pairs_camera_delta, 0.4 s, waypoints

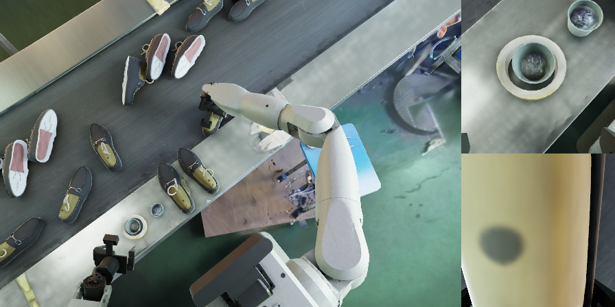R -65 -185 1523, 4 20 98, -93 -34 11, 75. L -381 330 1222, 7 -31 95, 99 12 -4, 89. Camera 1404, 0 -30 -95

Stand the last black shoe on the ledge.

R: position x=-3 y=-21 z=-75 rotation rx=-0.6 ry=-0.4 rz=-0.1 grip=-46 | L: position x=+0 y=+0 z=+0 grip=+1
